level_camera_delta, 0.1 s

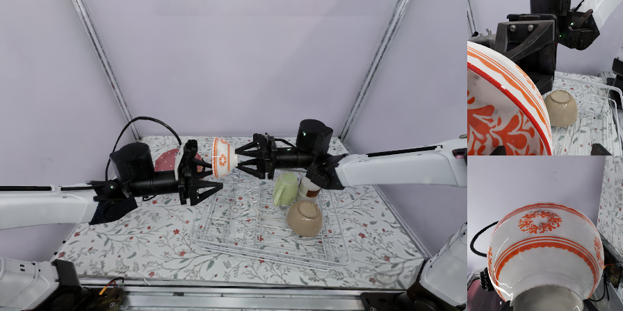R 13 316 363, -100 2 1, 2 100 -3, 48. L -50 335 313, 98 9 20, 20 -5 -98, 60. Camera 579, -1 64 77, 100 1 0

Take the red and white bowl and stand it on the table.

R500500500500500500456 L504482502505500496501
